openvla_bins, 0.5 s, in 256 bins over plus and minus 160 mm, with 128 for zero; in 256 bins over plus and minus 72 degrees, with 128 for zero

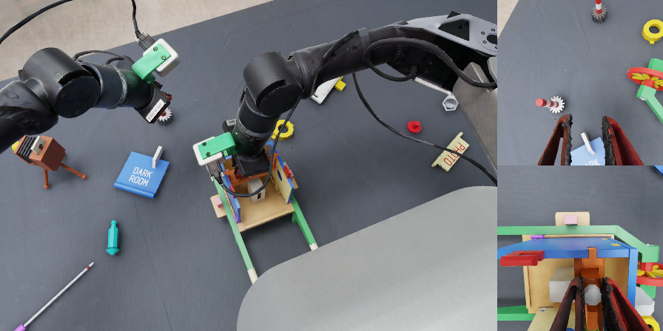R -17 1 661, -24 48 84, -35 -85 38, 11. L -160 -132 646, 30 -14 94, 68 72 -10, 21. Camera 783, 0 -41 -91

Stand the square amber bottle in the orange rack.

129 132 136 128 128 128 0 128 128 128 128 128 128 59
